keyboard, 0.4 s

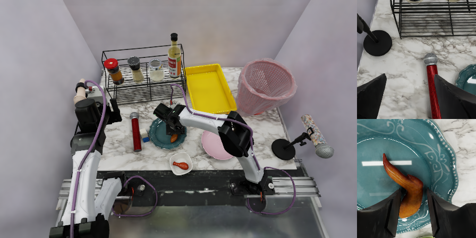R -15 825 387, 0 93 36, 100 -2 4, 43. L -303 623 394, -12 44 89, 99 0 14, 72. Camera 852, 0 87 49, 100 0 0

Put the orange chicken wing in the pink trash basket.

R> a2 x43
